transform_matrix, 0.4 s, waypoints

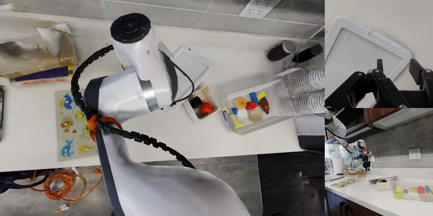R 626 150 140, -2 -18 -98, 20 96 -18, 43. Camera 454 200 700, 16 -17 -97, -4 -99 17
matrix: -0.979 0.204 -0.020 0.626 0.204 0.962 -0.183 0.150 -0.018 -0.183 -0.983 0.140; gripper: 0.043

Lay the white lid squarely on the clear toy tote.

matrix: -0.713 0.666 -0.218 0.644 0.701 0.679 -0.219 0.028 0.002 -0.309 -0.951 0.170; gripper: 0.048
